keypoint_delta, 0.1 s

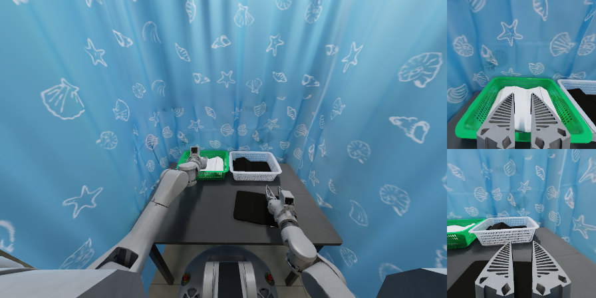R 270 541 497, 12 23 97, 99 2 -13, 53. L -145 478 696, 0 41 91, 100 -2 1, 43. Base. Camera 656, 0 51 86, 100 0 0

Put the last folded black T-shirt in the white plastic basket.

R505504490497500501505501499 L502498499506501499497501499
